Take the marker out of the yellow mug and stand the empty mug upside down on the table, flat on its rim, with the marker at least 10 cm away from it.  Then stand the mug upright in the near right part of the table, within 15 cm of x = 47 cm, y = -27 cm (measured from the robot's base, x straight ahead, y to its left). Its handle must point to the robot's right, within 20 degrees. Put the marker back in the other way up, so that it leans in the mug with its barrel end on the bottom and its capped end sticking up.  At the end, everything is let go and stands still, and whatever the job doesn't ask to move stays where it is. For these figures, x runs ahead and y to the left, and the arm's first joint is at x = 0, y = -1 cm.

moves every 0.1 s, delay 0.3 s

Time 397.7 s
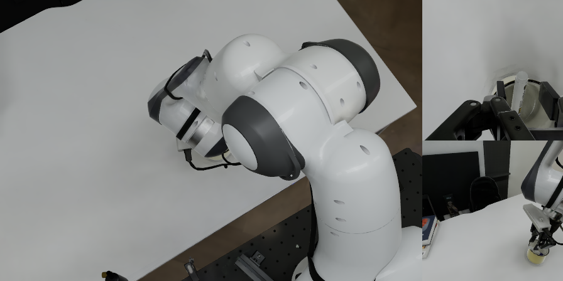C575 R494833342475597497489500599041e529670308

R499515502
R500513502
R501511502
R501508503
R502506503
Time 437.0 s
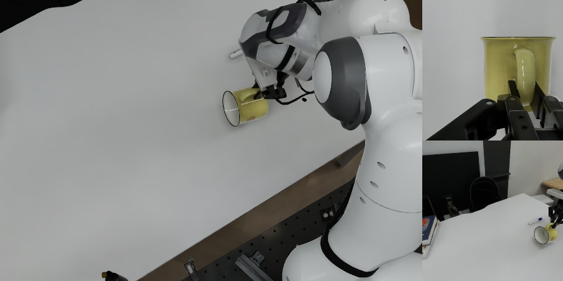C575 R529831370460588475462509592018e565677320

R483501519492496531490
R485499519494498526490
R488496519496500519490
R490491517497501513490
R491488516497501510490
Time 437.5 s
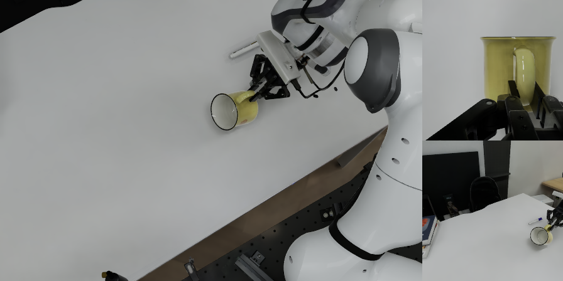C575 R526835370439570463452504587018e577690326

R493485514498501508490
R494485512498501507490
R496486511498502507490
R496488508497502506490
R497491504498501505490
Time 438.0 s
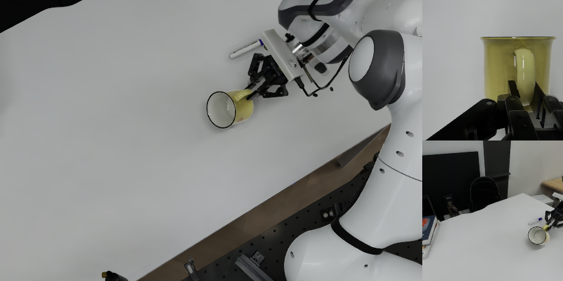C575 R524836372434565462450501587018e580697328

R498495500498500503490
R498499498
R498500497
R498501498
hold
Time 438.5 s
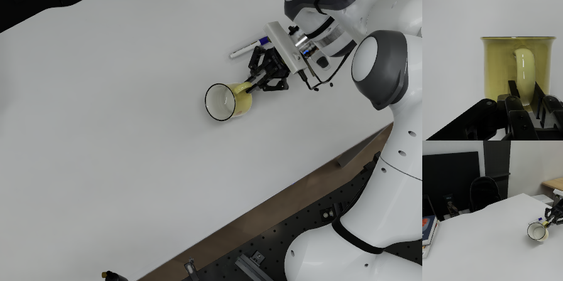C575 R523833375430561462452500588018e581697328

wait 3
R508507504
R516514508
R528517515
R539518519
R534515516
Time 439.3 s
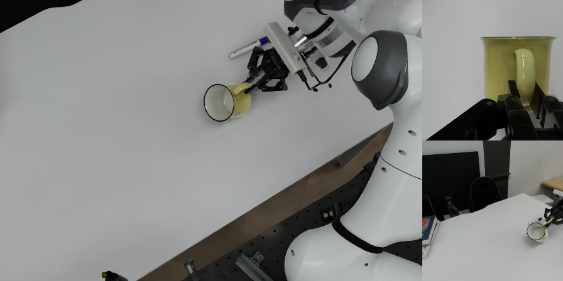C575 R523833375430560461452500588018e581699328

R537513517
R539511518
R533509514
R536510517
R539512518500498498490
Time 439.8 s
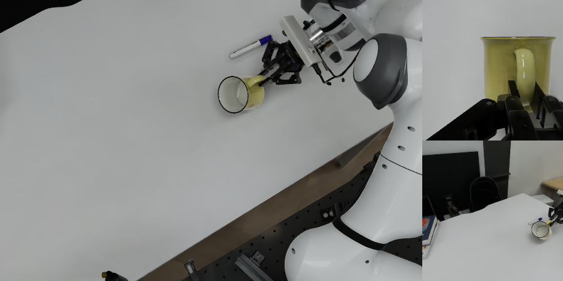C575 R533837381429560463453499588018e584705329

R533512515500498497490
R535517516501498496490
R536522517501498494490
R531521514501497494490
R531527514502498493490
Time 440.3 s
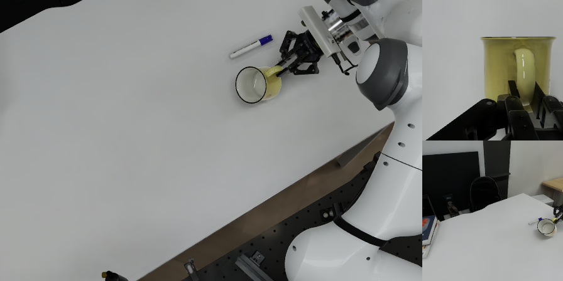C575 R545838388429560464453499588018e586711329

R530531514502498492490
R528533512502498491490
R527537510502498491490
R523538507502498490490
R521538505502497490490
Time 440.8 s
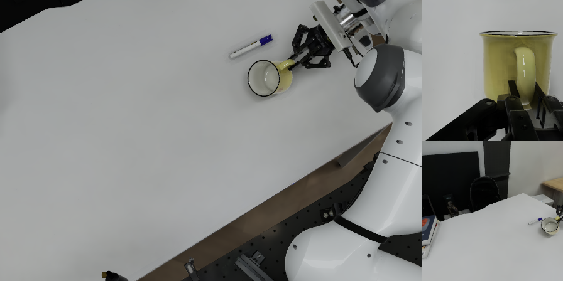C575 R553842394431563465453498588018e587718329

R518536503502497490490
R515532502501497491490
R513531501501497491490
R512530500501497491490
R512530499501497491490
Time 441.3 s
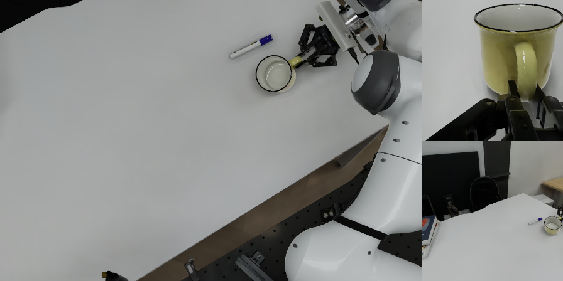C575 R559847397433566467454497589018e587724329

R512530499501498491490
R512531499501498491490
R511529499501498491490
R510527498501498491490
R510525498501498492490
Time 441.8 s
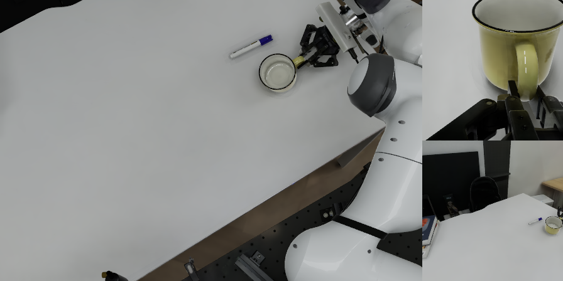C575 R560850398434568467453497588018e587727329

R509522498501498492490
R509521498500497492490
R509520498500497492490
R507518498500498493490
R505513498500499495490
